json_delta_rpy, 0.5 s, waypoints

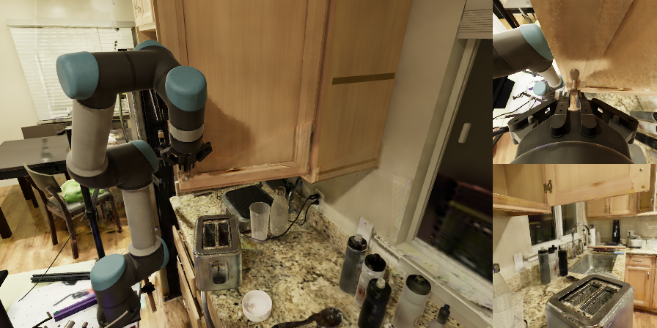R 272 -160 602, 6 56 -82, 99 -10 0, 14. Camera 127 -846 919, 39 82 -42, 90 -43 0

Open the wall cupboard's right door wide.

{"arm": {"position": {"x": 0.1, "y": -15.6, "z": -1.1}, "rotation": {"roll": 0.6, "pitch": 0.1, "yaw": 1.9}, "grip": 0.05}}
